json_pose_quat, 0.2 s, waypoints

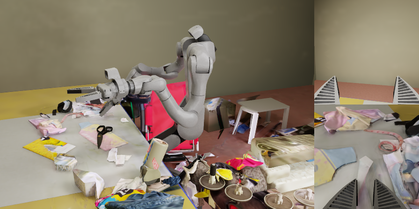R 308 -207 43, 68 10 -72, 15 -99 0, 34. L 341 483 398, 90 43 0, 43 -90 0, 119. Base. Camera 89 1745 810, -7 -94 -34, -100 8 0
{"right": {"position": [0.308, -0.207, 0.043], "rotation": [0.028, -0.925, -0.069, -0.371], "gripper": 0.034}, "left": {"position": [0.341, 0.483, 0.398], "rotation": [0.156, -0.689, -0.154, -0.691], "gripper": 0.119}, "base": [0.000, 0.000, 0.000]}

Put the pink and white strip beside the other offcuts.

{"right": {"position": [0.308, -0.205, 0.057], "rotation": [0.028, -0.925, -0.070, -0.373], "gripper": 0.031}, "left": {"rotation": [0.156, -0.690, -0.154, -0.690]}}
